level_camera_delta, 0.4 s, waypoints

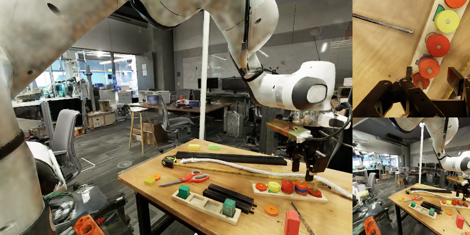R 396 309 513, -1 100 1, -9 -1 100, 48. Camera 395, -1 21 98, 100 3 0

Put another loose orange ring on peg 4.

R423494462499500499499
